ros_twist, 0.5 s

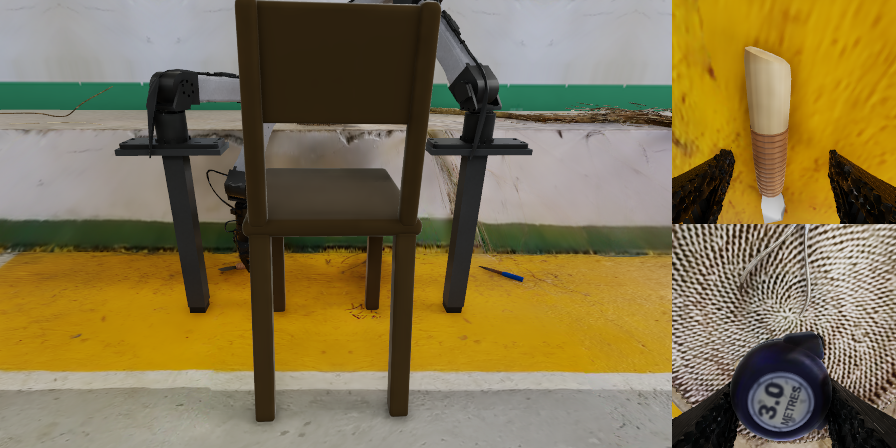R 431 -33 438, 13 20 -97, 84 -54 0, 57. L 196 231 22, 12 6 -99, -92 -36 -13, 69. Camera -830 5 585, 92 -3 -39, -3 -100 1

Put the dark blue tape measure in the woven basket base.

right_twist: {linear: {x: 0.000, y: 0.000, z: -0.001}, angular: {x: 0.00, y: 0.00, z: 0.00}}
right_gripper: {position: 0.015}
left_twist: {linear: {x: -0.001, y: 0.001, z: -0.004}, angular: {x: 0.00, y: 0.00, z: 0.00}}
left_gripper: {position: 0.070}
